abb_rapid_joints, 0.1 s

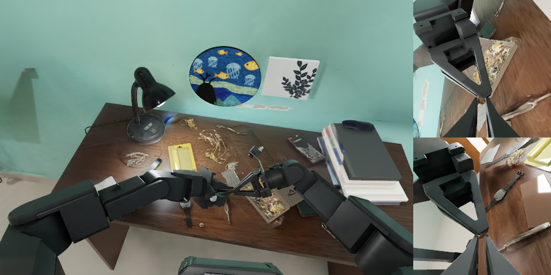R joints -47 26 65 -52 -108 54 64, 448 -56 100, -25 90 -36, 71 -8 -70, 9. L joints 47 -28 -71 87 -6 -27 3, 449 -31 104, 27 -85 -44, -69 15 -71, 10. Camera 35 25 811, 65 2 -76, 7 -100 3
T_ROB_R: MoveAbsJ [-47.1,25.6,65.4,-52.3,-107.9,54.4,63.7], vmax, fine, tool0;
T_ROB_R: g_MoveTo 9.0;
T_ROB_L: MoveAbsJ [46.7,-27.8,-70.8,86.6,-5.6,-27.1,3.3], vmax, fine, tool0;
T_ROB_L: g_MoveTo 9.7;

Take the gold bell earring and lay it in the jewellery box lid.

T_ROB_R: MoveAbsJ [-47.1,25.6,65.4,-52.3,-107.9,54.1,63.7], vmax, fine, tool0;
T_ROB_R: g_MoveTo 19.2;
T_ROB_L: MoveAbsJ [46.7,-27.8,-70.8,86.6,-5.6,-27.1,3.4], vmax, fine, tool0;
T_ROB_L: g_MoveTo 6.9;
